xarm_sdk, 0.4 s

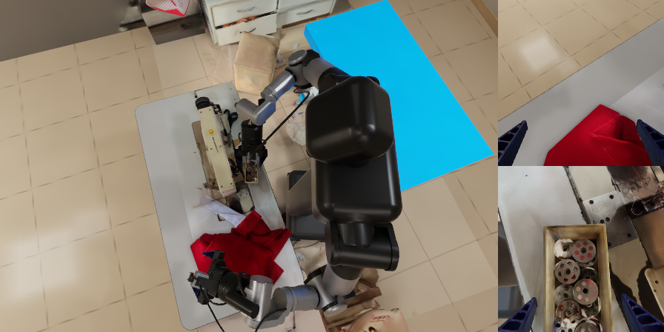R 269 -104 46, -3 57 -82, 100 5 -1, 81. L 437 330 202, 78 -20 -59, -26 -97 -2, 103. Camera 260 203 1123, 2 -27 -96, -100 -5 0
right.set_servo_cartesian([269.1, -104.5, 46.4, -179.6, -35.1, 92.7])
right.set_gripper_position(662)
left.set_servo_cartesian([436.8, 329.9, 202.4, -178.1, -53.6, -16.6])
left.set_gripper_position(850)

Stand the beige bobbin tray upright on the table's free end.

right.set_servo_cartesian([268.7, -100.6, 40.9, -179.7, -35.1, 92.6])
right.set_gripper_position(656)
